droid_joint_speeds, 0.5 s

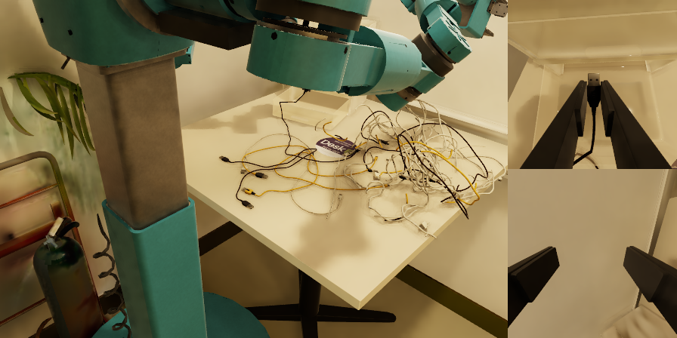R joints 164 -97 34 35 0 -52 -35, 877 -266 367, 90 -12 -43, -43 -1 -90, 71. L joints -129 -106 135 -48 15 71 -63, 727 196 100, 56 17 -81, 23 -97 -4, 14. Camera -332 -653 616, 59 61 -53, 72 -69 0

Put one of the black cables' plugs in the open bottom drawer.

[0.00, 0.00, 0.00, 0.00, 0.00, 0.00, 0.00, 0.00, -0.10, 0.00, -0.05, 0.15, -0.15, -0.06, 0.03, 1.00]
